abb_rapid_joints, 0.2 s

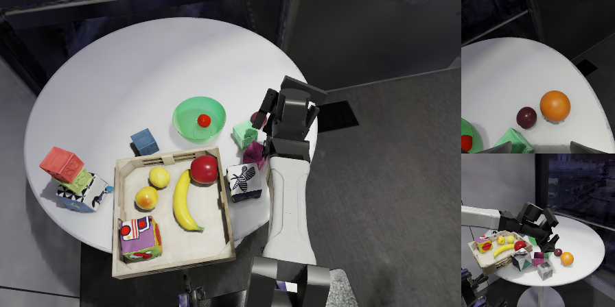R joints -23 119 101 -14 0 15, 543 -218 139, 78 -33 -53, -51 -83 -23, 74. Camera 150 1 766, 47 -12 -88, -25 -97 0
MoveAbsJ [-23.0,119.0,101.3,-14.0,0.2,15.4], vmax, fine, tool0;
g_MoveTo 74.0;

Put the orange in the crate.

MoveAbsJ [-24.3,126.0,105.7,-13.2,-0.5,15.9], vmax, fine, tool0;
